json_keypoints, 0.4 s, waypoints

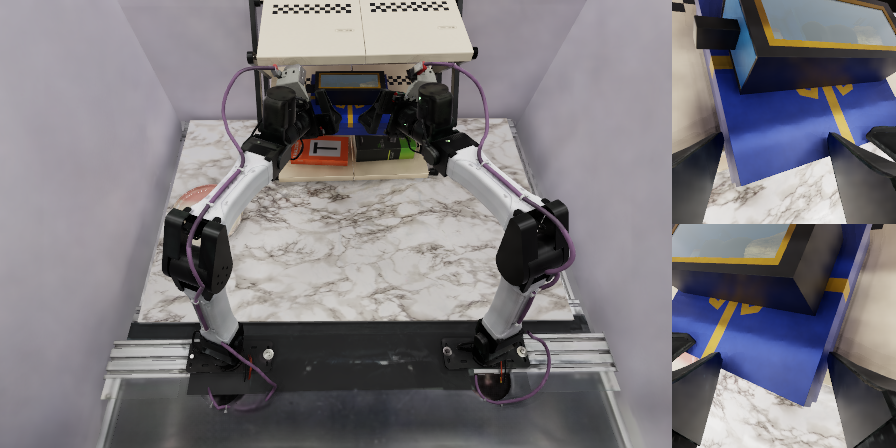R 506 -58 277, 83 49 -26, 36 -84 -40, 83. L 509 80 277, 87 -42 -25, -30 -86 41, 83. Camera -179 54 929, 51 -1 -86, -1 -100 0
{"right": {"points": [405.8, -116.5, 308.3, 487.1, -14.8, 298.1, 524.8, -101.6, 256.5]}, "left": {"points": [404.2, 130.2, 307.0, 493.3, 35.0, 297.8, 524.1, 124.1, 255.2]}}

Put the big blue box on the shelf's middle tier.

{"right": {"points": [402.2, -99.7, 316.2, 475.2, 8.6, 312.0, 520.9, -73.3, 268.4]}, "left": {"points": [400.1, 113.5, 315.4, 481.8, 11.6, 311.5, 520.4, 96.5, 267.3]}}
